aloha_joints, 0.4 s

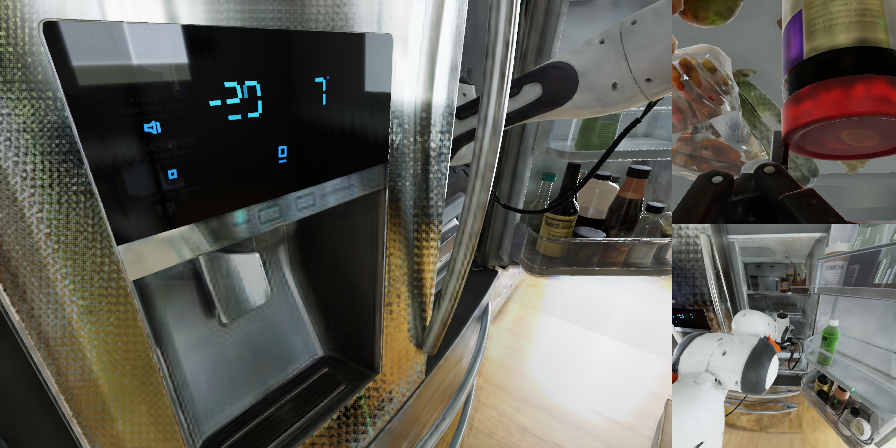R joints -19 24 13 -96 2 146 -13, 770 -80 158, 44 4 -90, -7 100 1, 63. Camera 265 552 498, 66 -62 -43, -69 -72 -3
[-0.328, 0.416, 0.234, -1.681, 0.034, 2.553, -0.226, 0.71]

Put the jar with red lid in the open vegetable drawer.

[-0.291, 0.519, 0.205, -1.623, 0.002, 2.617, -0.199, 0.25]
